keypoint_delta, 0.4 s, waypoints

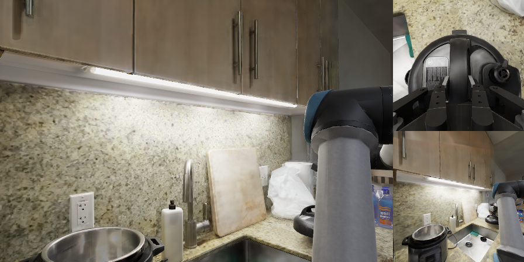R 507 279 1032, -20 93 32, 86 1 51, 26. Camera 436, 0 -2 100, 100 0 0

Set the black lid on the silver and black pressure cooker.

R415366394518500509471500486
